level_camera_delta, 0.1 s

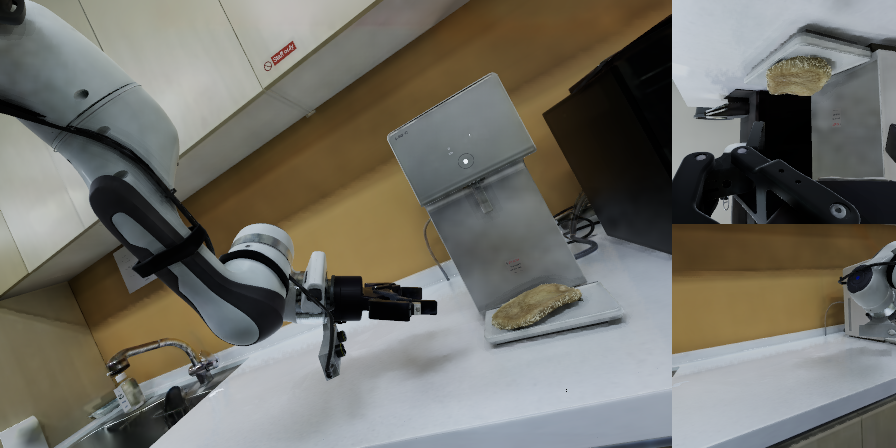R 92 164 498, 89 46 -5, 6 -1 100, 88. Camera 274, 2 -4 100, 90 44 0

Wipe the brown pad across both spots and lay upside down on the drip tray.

R496497493499503500499
